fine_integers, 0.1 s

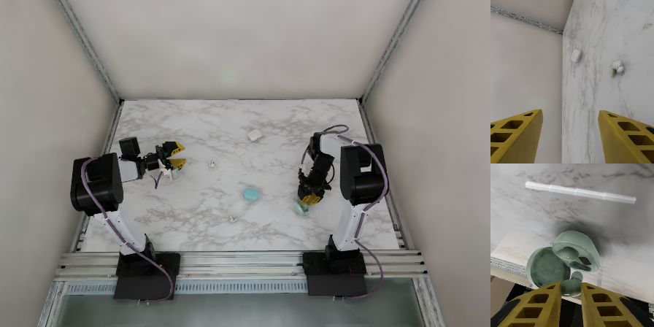R 203 -232 51, -53 25 -81, 0 -96 -29, 19. L 376 217 105, 42 -88 -21, -36 6 -93, 52. Camera -167 -6 951, 51 -1 -86, -1 -100 1
20253,-23234,5066,-27486,-1184,7810,1906,37628,21733,10471,-8654,22181,-19103,5152

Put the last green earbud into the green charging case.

19404,-24028,5290,-27807,-1215,8354,1464,37627,21732,10462,-8683,22189,-19102,5132
